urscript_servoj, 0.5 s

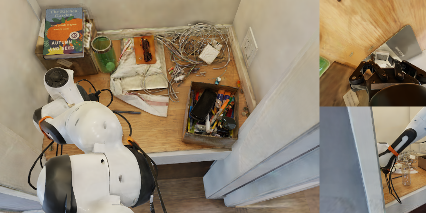R joints -7 62 32 -84 -37 154 -12, 718 294 20, 22 25 -94, -76 65 0, 58. Camera 235 -110 943, 46 1 -89, 1 -100 0
servoj([-0.1183, 1.0784, 0.5640, -1.4703, -0.6414, 2.6886, -0.2028])
rq_move(86)

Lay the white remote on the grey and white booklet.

servoj([-0.1217, 1.0683, 0.5687, -1.4804, -0.6319, 2.6815, -0.2037])
rq_move(88)
